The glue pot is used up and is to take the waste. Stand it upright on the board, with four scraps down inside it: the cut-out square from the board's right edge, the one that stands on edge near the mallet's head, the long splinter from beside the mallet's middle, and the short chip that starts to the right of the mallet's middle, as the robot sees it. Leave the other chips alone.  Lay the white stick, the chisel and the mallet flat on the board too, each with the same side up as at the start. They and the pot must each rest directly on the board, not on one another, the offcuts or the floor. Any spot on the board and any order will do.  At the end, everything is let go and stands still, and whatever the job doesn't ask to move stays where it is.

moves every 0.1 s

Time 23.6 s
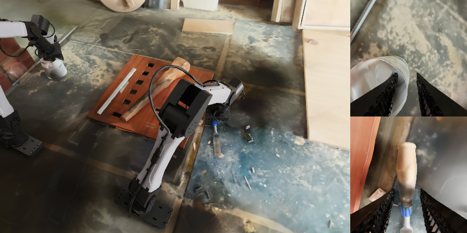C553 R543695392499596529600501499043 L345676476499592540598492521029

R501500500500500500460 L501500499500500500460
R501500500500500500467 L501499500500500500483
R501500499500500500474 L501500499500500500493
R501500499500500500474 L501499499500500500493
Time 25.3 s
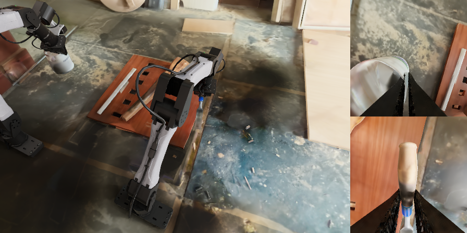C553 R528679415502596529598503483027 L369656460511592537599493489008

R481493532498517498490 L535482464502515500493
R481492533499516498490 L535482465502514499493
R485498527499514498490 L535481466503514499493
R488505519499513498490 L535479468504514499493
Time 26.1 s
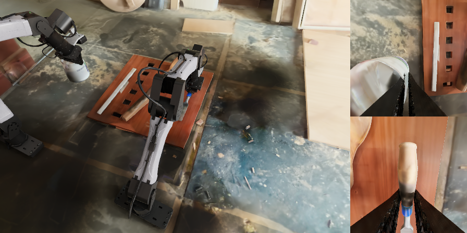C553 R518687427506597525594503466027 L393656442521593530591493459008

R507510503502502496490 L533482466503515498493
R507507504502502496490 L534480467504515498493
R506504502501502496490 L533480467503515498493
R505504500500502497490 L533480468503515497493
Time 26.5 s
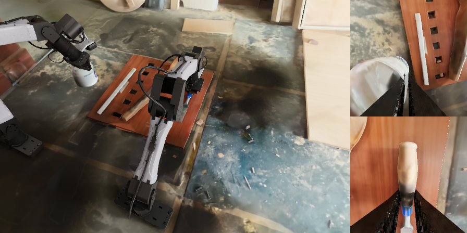C553 R518689428507596527594503466027 L404656432525593527583493445008

R505503499500501497490 L533480470503515497493
R504503499500501497490 L535479471503515497493
R504503498500501497490 L537479472503515497493
R504504498499501497520 L539480472503515497493
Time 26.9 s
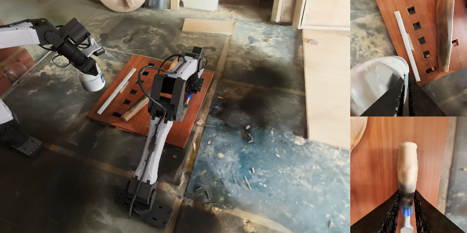C553 R518689428507596527594503466027 L415654422530592523574493433008

R504504498499501497520 L540483472502516498493
R504503498499501497518 L538486472502516498493
R504495499 L538485472501516498494
R502488498 L538484472502515498494
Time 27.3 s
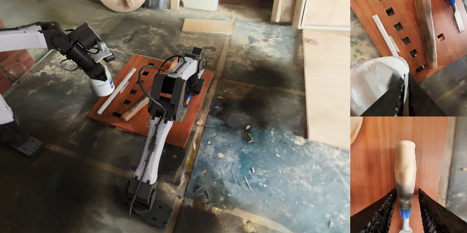C553 R519690428508596527594501465046 L426654414533593518562493422008

R501474496 L535483475502514498493
R500459495 L530484478502512498493
R499445494 L525485480501511498494
R500448495 L517486486501508498494
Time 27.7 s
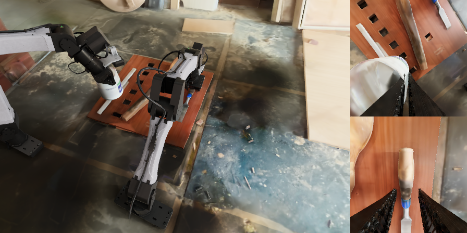C553 R519682428509596527594501465046 L436654407536592514553493415008

R502450488500502499500 L520485484501509498494
R505450482499503500500 L523485481501510498494
R508446480500504500500 L527484479501511498494
R518453476500507500500 L531485474501513498494
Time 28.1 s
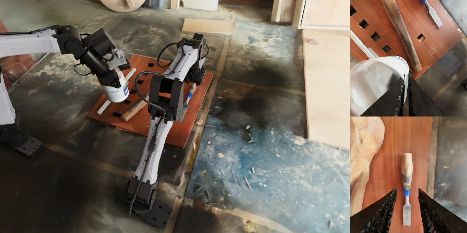C553 R519672427509596527593501464046 L442654403537592511545493411008

R530467468498511501500 L533485471501514498494
R538476462497513502500 L535486469500516498494
R541477462499514501500 L536486467500516498493
R539477465501514500500 L536486467500516498494
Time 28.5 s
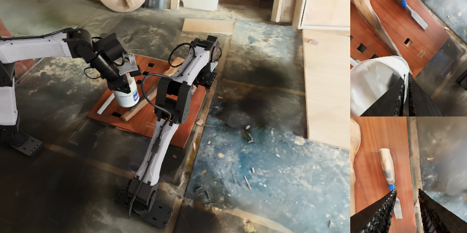C553 R531673417509597521588502453046 L454653394539592506532492406008

R535479466501513500484 L535486467500516499494
R535478471503513499484 L534486466500516499494
R537477474504512498491 L532487466500516499494
R538479474504513498500 L530488465501516497494
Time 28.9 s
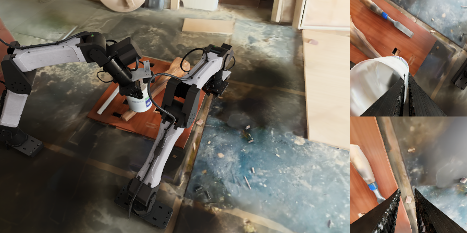C553 R542675408509598516581502441030 L467652386541591500517492402008

R539480474504513498500 L529489465501516495494
R538483473504513498500 L527496466501515494494
R537486473503513498500 L527502468501514493494
R537488473503513498500 L521515476500511497494
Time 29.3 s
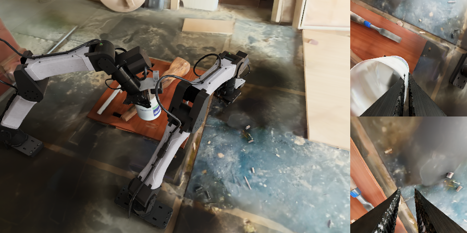C553 R553677399510598515572503431030 L474656377542591495504493400008

R538487474503513498500 L520522484500508499494
R538491474502513498500 L516528491500505500494
R539494474502513499500 L512529494500503500494
R539498475501513499500 L510517494500503498494
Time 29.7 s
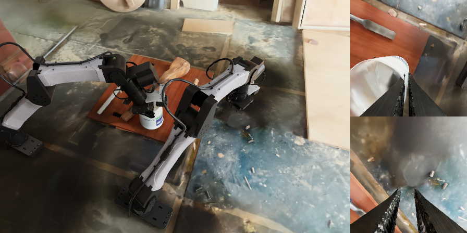C553 R563676392513598515564503423030 L476668375536593493501492400008

R538504474500513501500 L510508494500502496494
R524505479498509502500 L510499495500502495494
R518509480498508502500 L507499494500502496494
R512511482497506503500 L503499493
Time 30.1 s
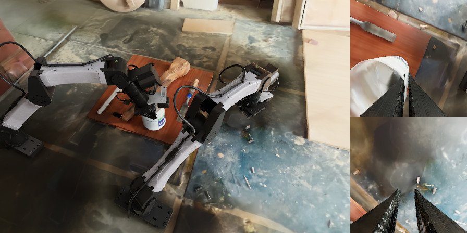C553 R575679386515598515555504416030 L478670375538592494501493400008

R513511482498506502500 L502499493
R510511486498505502500 L502499493
R509511487498504502500 L502499493
R506512490498503501500 L502499493
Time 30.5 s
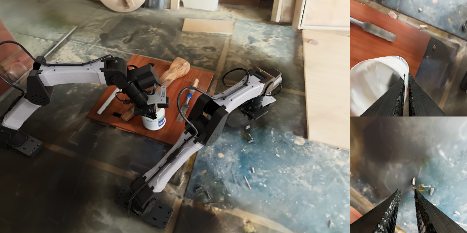C553 R577682383514598513551504414030 L478670375539592494500493400008

R504514492498502501500 L502499493
R504514493 L502499494
R506510494 L502498494
R508507495500502499500 L502498494
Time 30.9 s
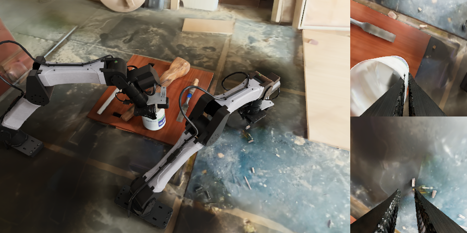C553 R577687383513599512551504414030 L478670375539592494500494400008

R508506494 L502499495
R507506494 L501499496
R506505494 L500499497
R505502494
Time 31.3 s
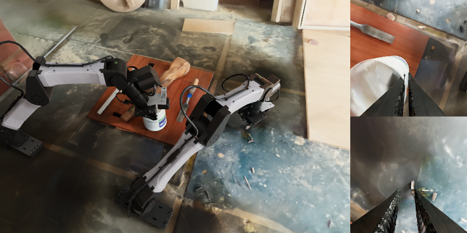C553 R577689382513598512551504414030 L479670374540592494499494400008

R505501495
R504501494
R503501494
R503501494
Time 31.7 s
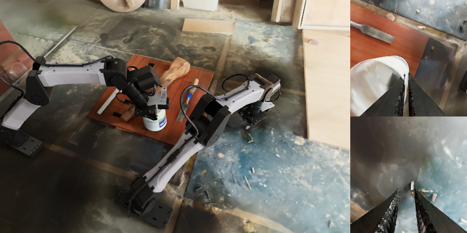C553 R578689383514598512550504414030 L479670374540591494499494400008

R503501494
R502500496
R501500498
hold
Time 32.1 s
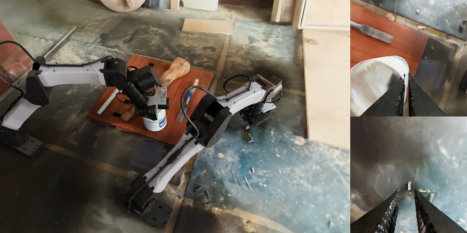C553 R579689381514598512549503413030 L479670374540591493498493400008

hold
hold
hold
hold
R500497501
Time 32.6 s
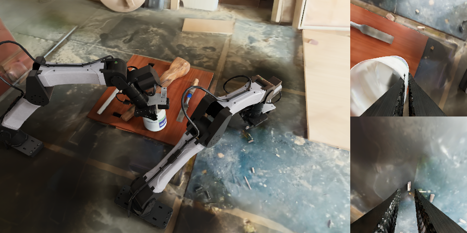C553 R579689381514598511549503413030 L479670374540591493498493400008

R500497501
R500497501
R500497501
R501505500501504500500 L499500501500500501524
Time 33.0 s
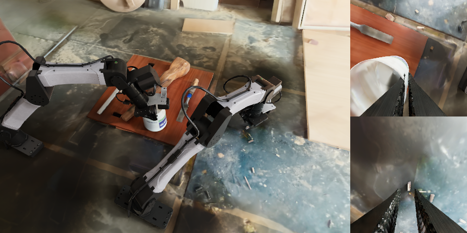C553 R579689381514598511549503413030 L479670373540591492498492400010

R502510500502507500500 L499500501500500501524
R501515499502509501500 L499500503501499501518
R501518498501509501500 L499501509504498501500
R503513499502507500500 L499502511505498501500
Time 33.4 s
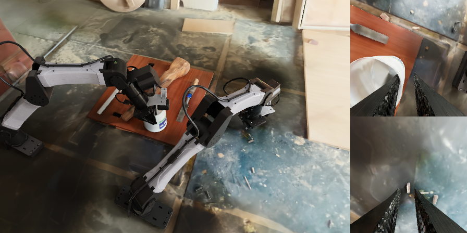C553 R578693381513599511543504410030 L479669371540591488497488401030

R504511500502505499500 L499503511505498501500
R502512499501503499500 L500503511505499501500
R502512499 L500503509504499501500
R502512499 L500503506
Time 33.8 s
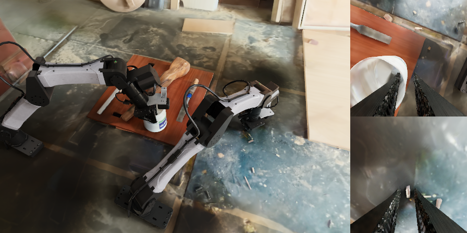C553 R578696381513599510540504409030 L479669372540591491498491400030

R503509499 L499504503
R502508499 L499504501
R500508498 L499503500
R500508498
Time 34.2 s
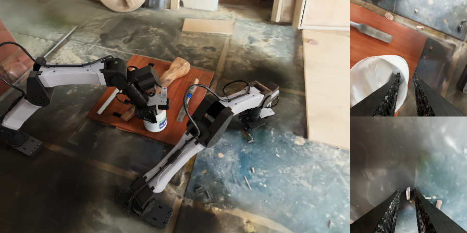C553 R579696381514598511540505409030 L479669373539592492499492400030

R500508498
R499509498
R499508498
R499509498
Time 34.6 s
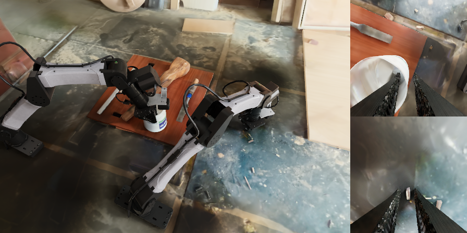C553 R579696381515598511540505408030 L479669373539592492498492400030

R499508498
R499508498
R499508498
R499508498
R499508498
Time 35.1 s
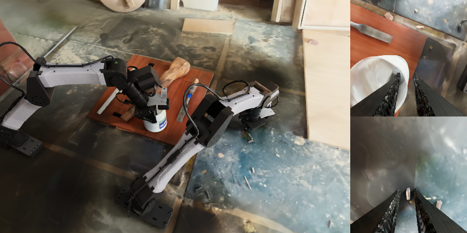C553 R579696381515598512540505408030 L479670373539592492498492400030

R499508497
R498508498
R498508498
R498508498 L501498500
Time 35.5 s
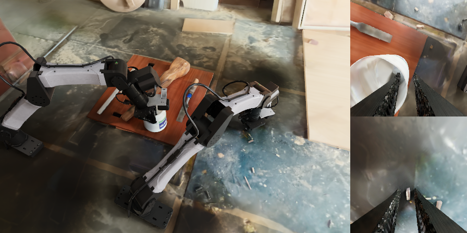C553 R579696381515598512540505408030 L478670373539592492498492400030

R498508497 L501498500
R499505499499500502470 L501498500
R499502500499500502470 L501498500
R499501501500500502489 L501498500
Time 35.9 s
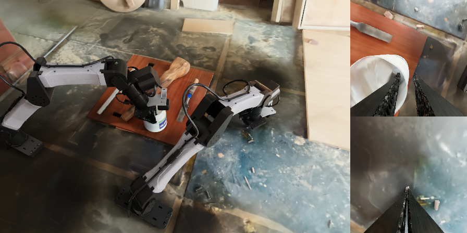C553 R580695381517598512540504408004 L478670373539592492498492400030

R496507499499500504500 L501498500
R496505500499500503500 L501498500
R496505500499500503500 L501498500
R496505500500500503500 L501498500
R496505500500500503496 L501498500
R496505500 L501498500
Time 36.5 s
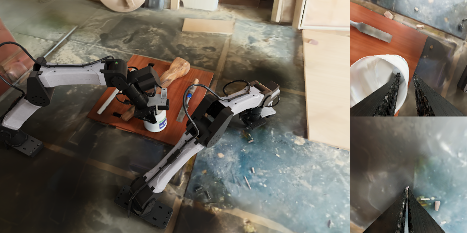C553 R581695381517598512539504408005 L478670373539592492498492400030

R497505500 L501498500
R497505500
R497504499
R497504499
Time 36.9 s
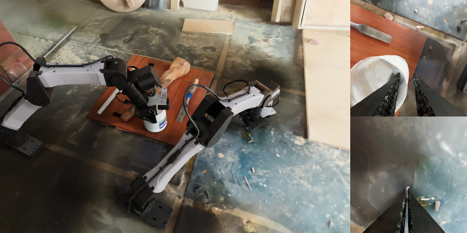C553 R581695381516598512539504408005 L479669373539592492498492400030

R497504499
R497504499
R497504500
R497504499
R497504499
R497504499
R489482500499499502496 L498477500500500497500
R481461500498498502496 L496453501501500494500
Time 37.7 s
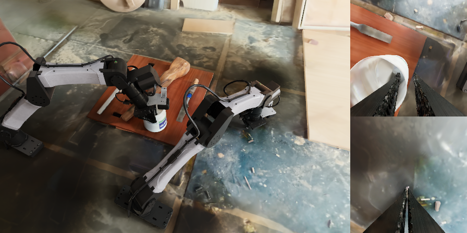C553 R581695381516598512539505408005 L479669373539592492498492400030

R462448500497495503496 L489434502501499492500
R448436500497493502496 L481423503501499491500
R458437504500494498496 L480438502501499494540
R464430508503494495496 L476450503501498494540
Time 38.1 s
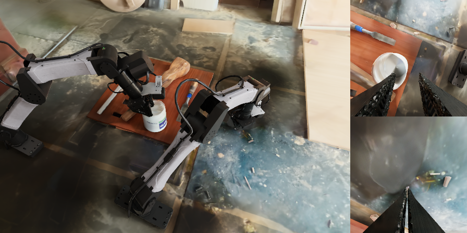C553 R565692380504600504544502410005 L476654373543590493498493400059

R474427509505495492496 L473465503502497495521
R471429505504496493496 L468477503502496497500
R478436503504497493496 L482477504502496494500
R474436504504496493496 L487476507504495489500
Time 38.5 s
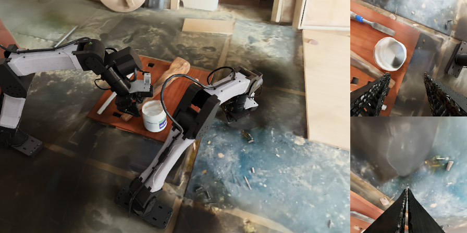C553 R558684381503600504547502412005 L466652372539592492499492400069

R471436504504495493496 L485478508504494486500
R465433502503495493496 L479480509505493485500
R473437503504496493496 L489474510505494484500
R472437502504496493496 L493471511505493482500
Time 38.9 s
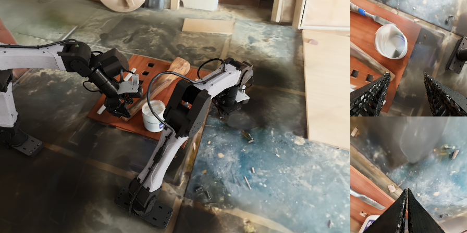C553 R547676382502600503552502414005 L457652372544590494500493400070

R471438499504496493496 L491475511505493482500
R466436498503496494496 L482481510505492484500
R472440498504496493496 L489479510504493485500
R469442498504496493496 L485476510505492483500
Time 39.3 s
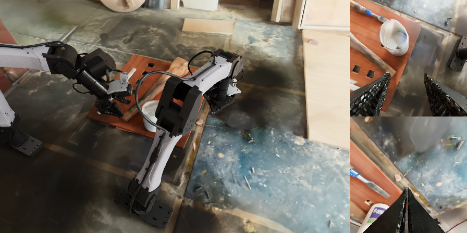C553 R538669383500600502555501417004 L450652373550587497503495400070

R467443497504496493496 L477478511505491481500
R461444496504496494496 L465481511506490481500
R456446496503495494496 L465478512506490479500
R455450495503495495496 L469475513506489477500
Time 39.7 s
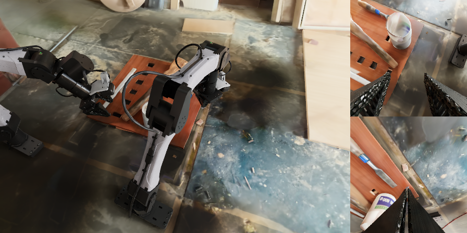C553 R526663385499600500560501420004 L437652373558581502507497400070

R455457494503496495496 L479478512506490480500
R455462493504496495496 L488480511505492483500
R455464493504496495496 L500482510504493486500
R455464495505496495496 L503486509503494489500
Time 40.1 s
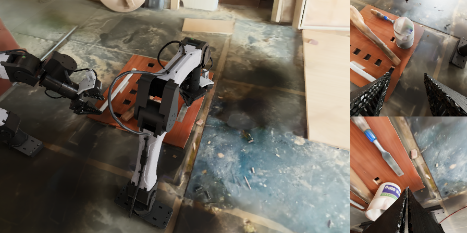C553 R510661385497600496564499423004 L431650374565576506510499401070

R457464496506497495496 L503487509502495491500
R457466495506497495496 L503487508502495491500
R457467495506497496496 L502487507502495492500
R458467495506497496496 L502488506502496492500
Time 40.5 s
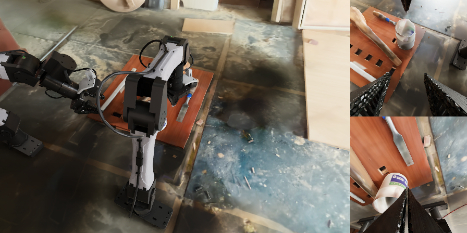C553 R496661385497600494568498427004 L432649375567574508512499401070

R472467495507498496496 L502488505502496493500
R475467494507499496496 L502490504501497495500
R478468494507499496496 L502495503501498497500
R478468493507499497496
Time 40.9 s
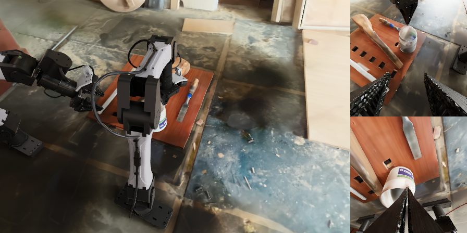C553 R488661386497600493570497428004 L432646376570570511515500401070

R478468493507498497496
R482468493507498497496
R486467493507499497496
R488467493508499497496
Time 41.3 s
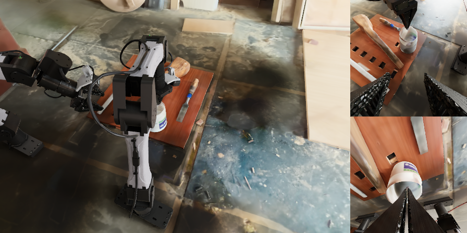C553 R481661386498600491571496430004 L432647377570570511516500401070

R491467493508499497496
R491468494508499498496
R491468494508498498496
R490468494508498498496
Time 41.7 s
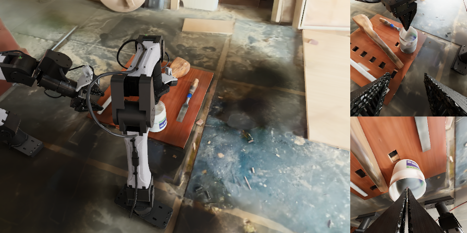C553 R479661386498600491572496430004 L432647377570570511516500401070

R492468494508498498496
R495468494508499497496
R498468494508499497496
R499468494508499497496
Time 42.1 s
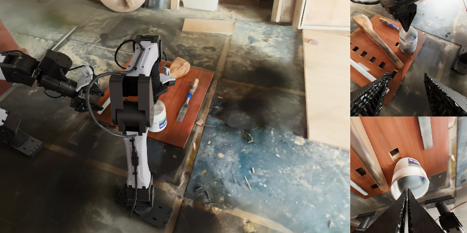C553 R477661386497600491572495431004 L432647377570570511516500401070

R500468494508499497496
R500468494509499497496
R500469495509499498496
R500474497508499498496
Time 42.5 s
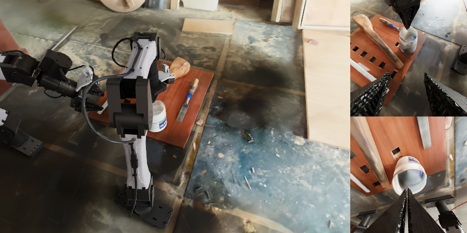C553 R477657385498600494572498431004 L432647377570570511516500401070

R501484499505500498496
R502493501
R502498503
R503498504
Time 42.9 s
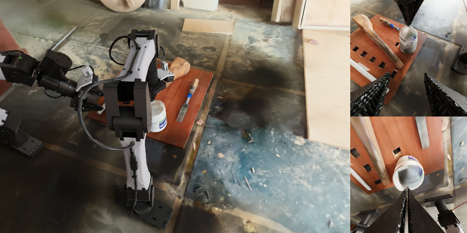C553 R476653383499600497572499431004 L432647377570570511516500401070

R502499504
R501499503
R501501502
R501501501
R500501501
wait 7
R501516501
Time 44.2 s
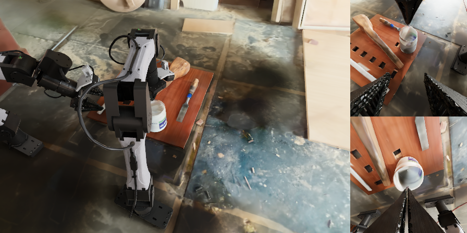C553 R477652384499600498572499431004 L432647377570570511516500401070

R501530500
R501540499
R501539501
R501532505504499500496
